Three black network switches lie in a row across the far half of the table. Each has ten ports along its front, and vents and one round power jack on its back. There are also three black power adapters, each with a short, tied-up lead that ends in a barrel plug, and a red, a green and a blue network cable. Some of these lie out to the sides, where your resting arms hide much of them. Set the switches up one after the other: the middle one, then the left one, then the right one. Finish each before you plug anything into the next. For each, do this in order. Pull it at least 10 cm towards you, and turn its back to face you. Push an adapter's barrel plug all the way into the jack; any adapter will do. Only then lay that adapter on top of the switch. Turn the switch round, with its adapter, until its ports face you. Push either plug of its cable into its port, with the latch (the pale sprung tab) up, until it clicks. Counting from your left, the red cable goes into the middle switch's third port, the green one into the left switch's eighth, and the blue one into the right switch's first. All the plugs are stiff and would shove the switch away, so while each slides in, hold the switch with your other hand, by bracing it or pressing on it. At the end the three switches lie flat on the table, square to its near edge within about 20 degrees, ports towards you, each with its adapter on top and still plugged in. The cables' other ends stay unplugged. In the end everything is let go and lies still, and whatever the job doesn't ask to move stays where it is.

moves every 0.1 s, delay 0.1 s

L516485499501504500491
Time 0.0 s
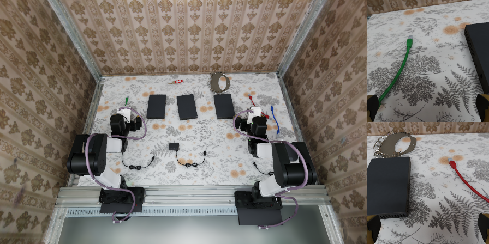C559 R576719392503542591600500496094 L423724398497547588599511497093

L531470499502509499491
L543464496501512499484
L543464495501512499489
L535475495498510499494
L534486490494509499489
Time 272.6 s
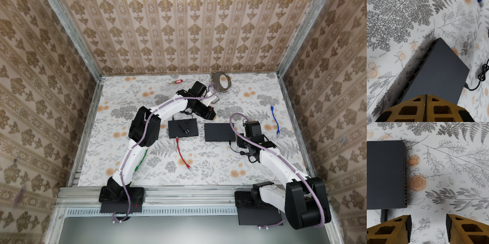C559 R572727363505582557600497495035 L535724391569571489547443432000

R521514471477481497500 L468489506507492505500
R518514473479484498500 L471494504505493505500
R519512473478484499509 L468492505505492506500
R519511471477482500509 L465492504505491507500
R516509474480485501500 L469495503505492506500
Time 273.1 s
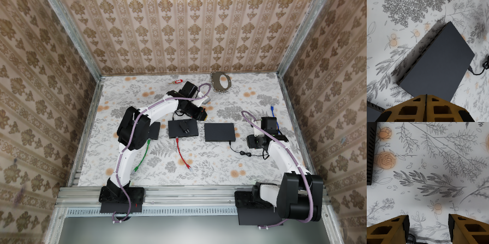C559 R584728359503591541599492510041 L522721388565576496556448435000

R517508473480484501500 L466493502504491507500
R518506471479483502500 L463494502504490508500
R515505473481486503500 L468496502503491507500
R516504472480486503509 L465496501503490508500
R512504472480485504509 L465498500502491508500
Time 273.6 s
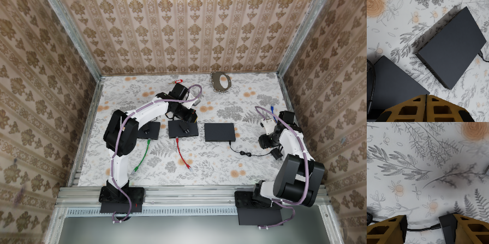C559 R598728357504596526597490523045 L510718385559580503564455438000

R512505472480487504500 L464500498501491509500
R509505472482488504500 L467503500499492509500
R504504472483490504500 L472507499498493509500
R502504473484492504500 L476510498497494508500
R500504475485493503500 L479511497497494508500
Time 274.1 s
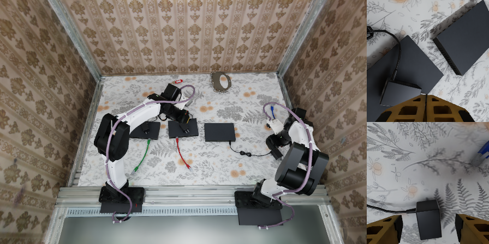C559 R606728355502599515593493535051 L500717384553584508572460443000

R498504475486495503500 L481509499498495507500
R497504475486496503500 L483506500499495506500
R497504476487497504500 L483505500499495506500
R497504476487497504500 L484505500498495505500
R497504476487497504500 L484506500498495505500
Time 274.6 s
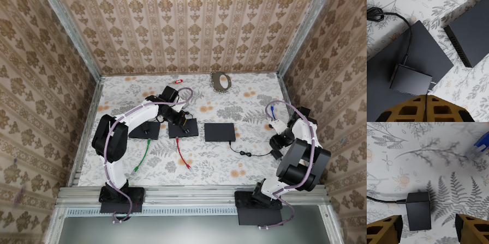C559 R610727354503599510591493541051 L495719382549587508575463446000

R494504477488497504500 L486505501498496505500
R491504478489498504500 L489505501498497504500
R489504479489499505500 L492503502499497504500
R489504479489500505500 L493502502499497503500
R489504479490500505500 L493502502499497503500
